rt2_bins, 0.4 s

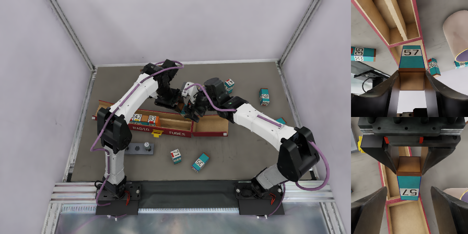R 317 -12 190, 35 76 -55, 93 -35 10, 69. L 334 28 178, 5 -23 -97, 92 -37 14, 35. Camera -157 10 965, 49 4 -87, 0 -100 -5

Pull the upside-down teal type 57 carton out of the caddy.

0 130 133 120 128 128 127 61 128 128 128 128 128 128 190
